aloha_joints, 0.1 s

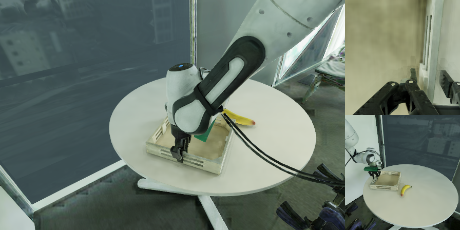R joints 20 47 1 -100 0 147 -7, 614 231 36, 0 0 -100, -50 87 0, 39. Camera 206 536 570, 69 -46 -56, -58 -81 -5
[0.352, 0.824, 0.012, -1.745, 0.003, 2.568, -0.127, 0.44]

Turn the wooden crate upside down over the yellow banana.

[0.351, 0.830, 0.011, -1.737, 0.003, 2.563, -0.133, 0.45]
